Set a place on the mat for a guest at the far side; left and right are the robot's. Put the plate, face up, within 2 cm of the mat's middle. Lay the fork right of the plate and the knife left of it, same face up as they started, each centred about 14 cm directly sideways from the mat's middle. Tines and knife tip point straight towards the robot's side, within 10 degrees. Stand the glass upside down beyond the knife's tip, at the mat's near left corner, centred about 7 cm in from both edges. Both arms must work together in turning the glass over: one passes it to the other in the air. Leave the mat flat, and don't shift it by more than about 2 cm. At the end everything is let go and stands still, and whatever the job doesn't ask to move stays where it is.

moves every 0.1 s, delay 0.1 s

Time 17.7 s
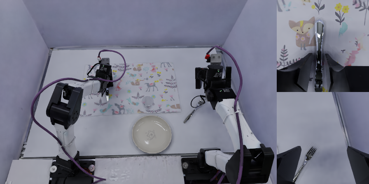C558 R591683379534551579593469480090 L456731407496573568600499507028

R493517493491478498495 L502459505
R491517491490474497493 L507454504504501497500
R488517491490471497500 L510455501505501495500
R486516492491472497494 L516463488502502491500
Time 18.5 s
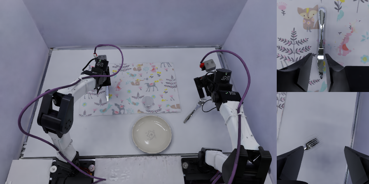C558 R588691376506564577592466521079 L456717398499578562600495508029

R489514493492478498500 L535491457492505484506
R490513494493483499500 L530493468494504486500
R490513494493483499493 L530491469494504486500
R490511495494482500493 L530490468494504485500
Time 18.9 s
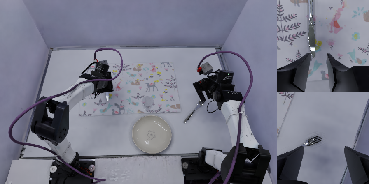C558 R587695374496569573586466537078 L462716386509584554599486507035

R491511494494481499495 L533491459492504484500
R491508496495484500500 L529490468495504486500
R490506496495483500500 L530489468495504486507
R490505496495482500500 L530491467494504486507
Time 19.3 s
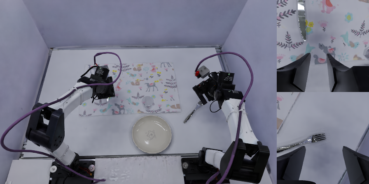C558 R585699372487573567580468550072 L466714375517586547597477507036

R491505496495481500500 L532492459492504485505
R492502497496484500500 L529492468494504486500
R491502497496484500493 L529490467494503486500
R490503497496483500493 L530491466493503485500
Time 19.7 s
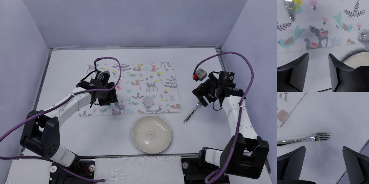C558 R584702370480577560572470563071 L471713364526588540595468508042

R490505496495481500495 L532492458491504484500
R491504496496484501500 L528492467493504486500
R491503495496484501500 L528490467493504486500
R491503495496483501500 L529490465492504485500
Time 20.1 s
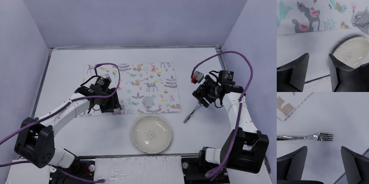C558 R583705369473581553563473573066 L476711353535588533591460509042

R490504495495481501500 L532491457490504484500
R491503495495484502500 L527491465492504486500
R490504494495484502494 L528490466492503486505
R490504493495483502494 L528490464492503485505
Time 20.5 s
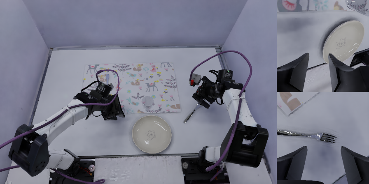C558 R582707368468584545552476582065 L481710342544586525587452511042

R490505493494482502495 L531491456490504484500
R491503494495485503500 L527490466492504486500
R489506492493482502500 L528488469493503485500
R488507490492479502500 L528489469492503485500
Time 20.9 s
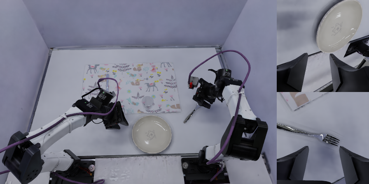C558 R581710367464586537541479589060 L485709331551584517583447514046

R489505491493482502500 L525491473494503487500
R488508489492479503500 L522489484496503488500
R486509487491477503500 L518489496499502490500
R485511487489473502500 L516492500500502492500
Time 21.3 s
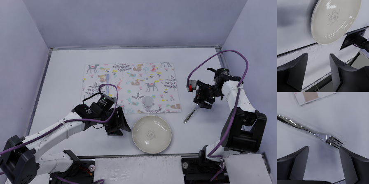C558 R581713366461589524525485596060 L488708323557581511580442518046

R483513485488471502500 L514494500501503493500
R484513484489473502500 L514494500501503494500
R487511484490476501500 L513494500501503494500
R490509485491480501500 L512495500501503494500
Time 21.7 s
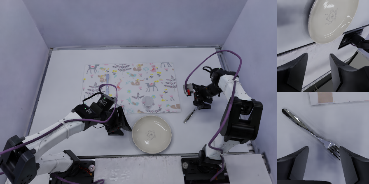C558 R578718364458590506501494600060 L489707323559580511578440518046

R492504487493486501500 L509497500501502496500
R493503489494490501500 L505499500
R494503490495493501500 L502501500
R494505490495494501500 L500502500
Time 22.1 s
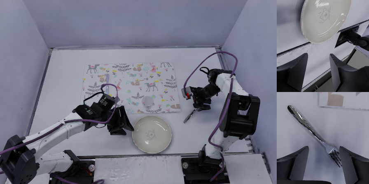C558 R577721363458591498489497599060 L492706323563577510576436516046

R494507490494494502500 L499502500
R494507490494495502500 L499502500
R494506490495496502500
R494503490496497502500
